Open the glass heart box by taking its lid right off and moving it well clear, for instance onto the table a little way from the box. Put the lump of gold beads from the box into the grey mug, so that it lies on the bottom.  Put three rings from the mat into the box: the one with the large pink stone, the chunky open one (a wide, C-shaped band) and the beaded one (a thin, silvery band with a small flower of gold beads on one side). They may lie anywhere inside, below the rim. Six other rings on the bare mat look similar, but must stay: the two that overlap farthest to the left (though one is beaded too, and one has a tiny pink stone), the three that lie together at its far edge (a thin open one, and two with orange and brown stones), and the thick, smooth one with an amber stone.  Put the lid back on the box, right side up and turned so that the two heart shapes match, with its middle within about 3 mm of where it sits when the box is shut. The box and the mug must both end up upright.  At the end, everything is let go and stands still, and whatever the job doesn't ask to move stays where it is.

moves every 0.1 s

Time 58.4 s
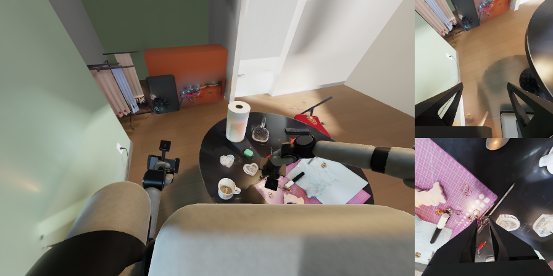C545 R566648333501600498407501538022e611547278 L448639350486564575598521500089e458605232

R435492543501510501490
R438495544500511500490
R437495543500511501490
R437494541500510501490
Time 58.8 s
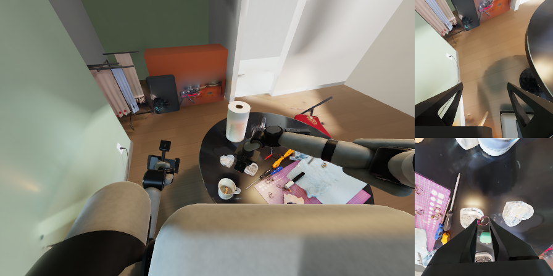C545 R542647350501600499415502552022e598559289 L448639350486564575598521500089e458605231

R439494538500510501490
R455503528500507501490
R470511519500504501490
R488516506
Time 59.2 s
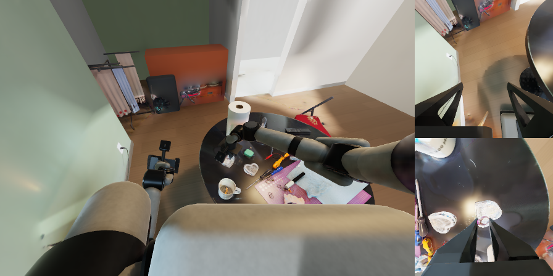C545 R527648360500600499419501559022e583565297 L448639350486564575598521500089e458605232

R495512501
R498508502
R498507502
R498503502
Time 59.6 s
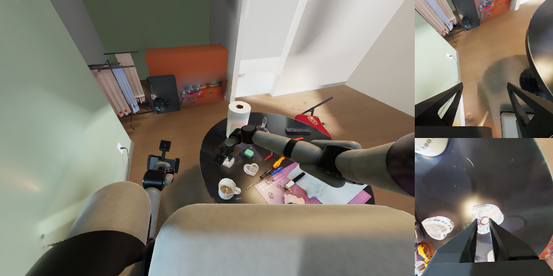C545 R527654360501600499420501560022e581567297 L448639350486564575598521500089e458605232

R498499502
R499497503
R499498502
R499498502
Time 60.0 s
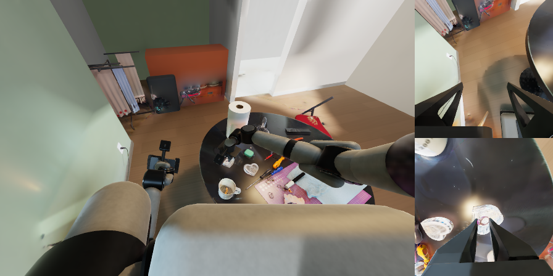C545 R526654360501600499420501560022e580567297 L448639350486564575598521500089e458605232

R499498501
hold
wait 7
R500503501
R501507502
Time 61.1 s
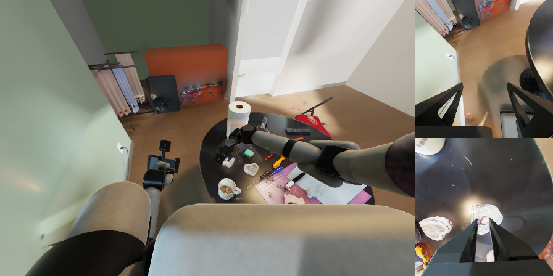C545 R526655361501600499420501560022e580568297 L448639350486564575598521500089e458605232

R500510501
R499511500
R498506499
R498501499
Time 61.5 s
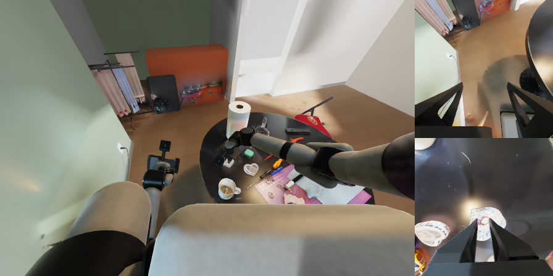C545 R527658361501600499420501560022e578569297 L448639350486564575598521500089e458605232

R499498501500500500514
R499498501500500500506
R499498501
hold
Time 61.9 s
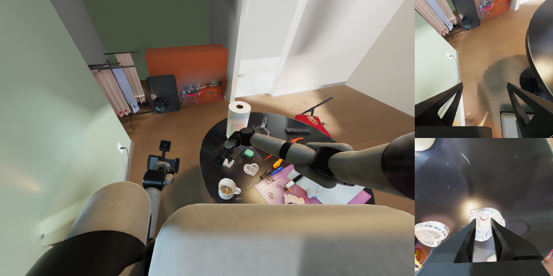C545 R526658361500600499420501560028e578569297 L448639350486564575598521500089e458605232

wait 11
R502495501
R504492501
R503483500
R501473499
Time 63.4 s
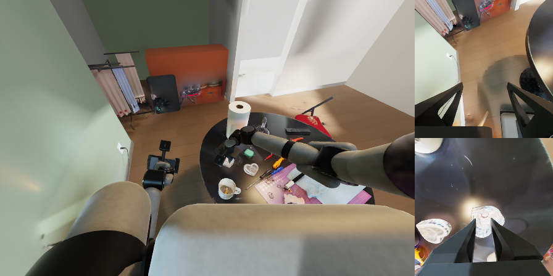C545 R526654361500600498420501560028e580568296 L448639350486564575598521500089e458605232

R510473494501508500500
R522478487500516499500
R539492478499523498509
R546502473498528498509
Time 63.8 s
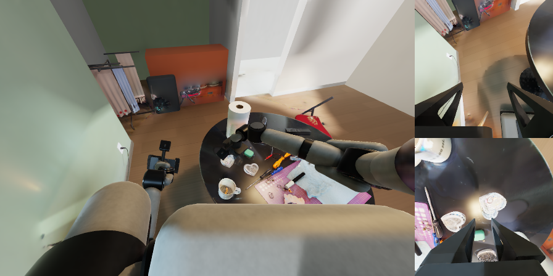C545 R535645358500600502438499578033e591564292 L448639350486564575598521500089e458605232

R547507469497529499505
R545505471498529500500
R543504472499529500494
R544504473499530500494
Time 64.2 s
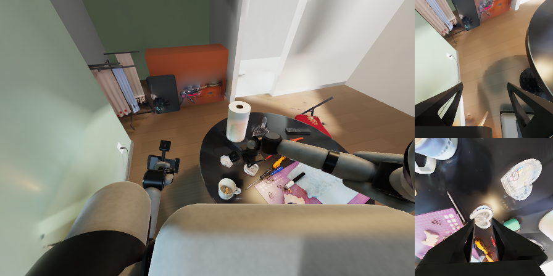C545 R552647347500600500475500597032e603564282 L448639350486564575598521500089e458605232

R544503474499530500500
R545502475500530499500
R543503474499530499500
R542503472499529500500
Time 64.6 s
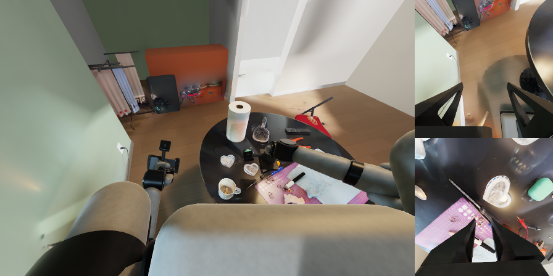C545 R568647339500600500519500598030e610563272 L448639350486564575598521500089e458605231

R543503473499529500500
R543504471498529500500
R535507474498526500500
R527509476498523500500
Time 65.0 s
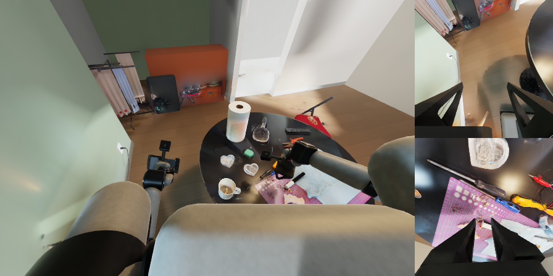C545 R584647332500600501555499583030e615565263 L448639350486564575598521500089e458605231

R514520482498513500500
R507529487498503500500
R500525492
R498516495
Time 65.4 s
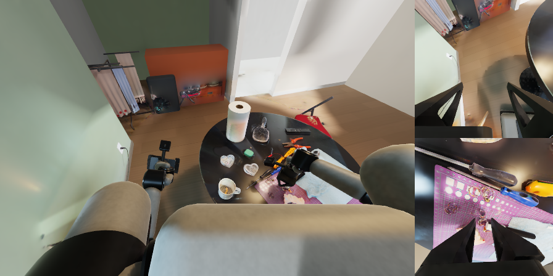C545 R588656328500600499562501579030e614570259 L448639350486564575598521500089e458605231

R497510498
R498509499
R498506498
R498502498
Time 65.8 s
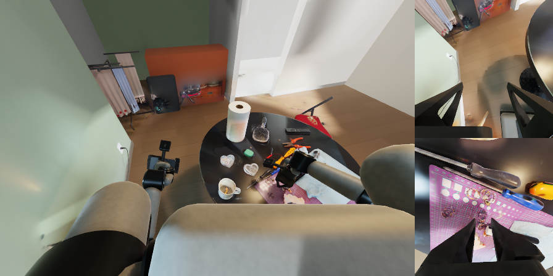C545 R588659328500600500562501579030e613572259 L448639350486564575598521500089e458605231

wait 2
R499500499
R499500498
R499500498
hold
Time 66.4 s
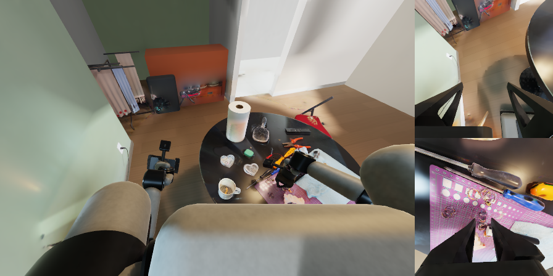C545 R587659328500600500561501579030e613572259 L448639350486564575598521500089e458605231

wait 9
R501502500
R501504499
R500506499
R499506499
R499505499
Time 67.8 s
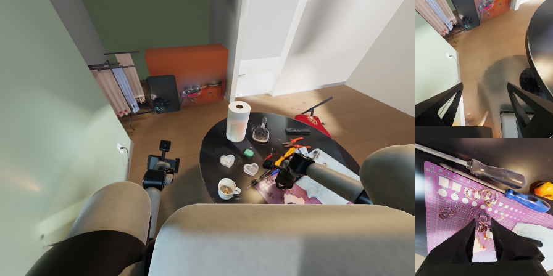C545 R588661328500600500561500579030e612573259 L448639350486564575598521500089e458605231

R499503500
R499502500
hold
hold
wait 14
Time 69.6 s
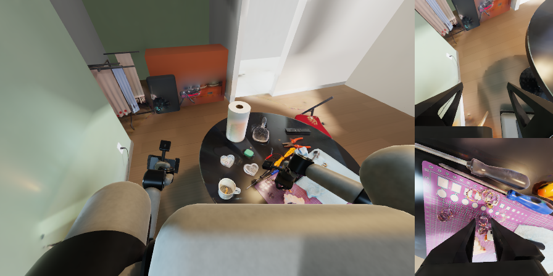C545 R588662328500600499561501579030e612574259 L448639350486564575598521500089e458605231

R500500500
R500501500
R500500500500500500481
R500499500500500500481
R500499500500500500491
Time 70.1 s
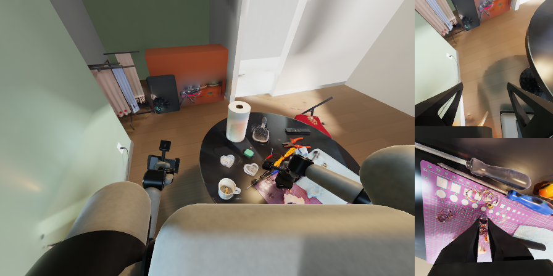C545 R588663328500600499561501579015e612574259 L448639350486564575598521500089e458605231

hold
hold
hold
R500499500500500500506
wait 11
R501494501
R503488502
R501475500
R499465499
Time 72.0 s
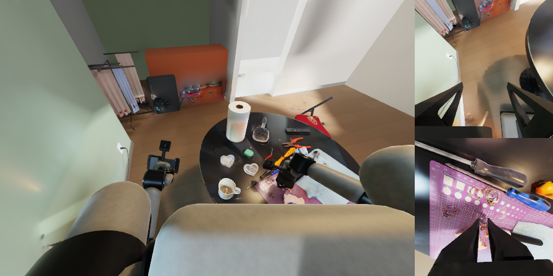C545 R587658327500600499561501580015e613571260 L448639350486564575598521500089e458605232

R485464510500494500500
R472468518500487499500
R453479526500480500500
R446487536501476501500
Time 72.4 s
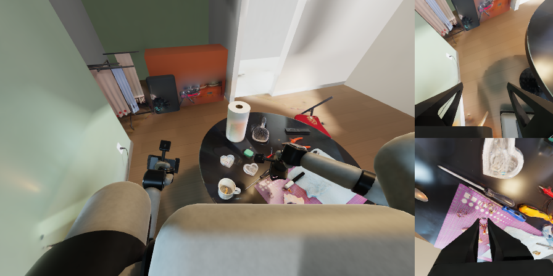C545 R574650333501600498542501591015e611566269 L448639350486564575598521500089e458605231

R443490540501475501500
R441490539501475501500
R440491538501475501500
R440492536501474501500
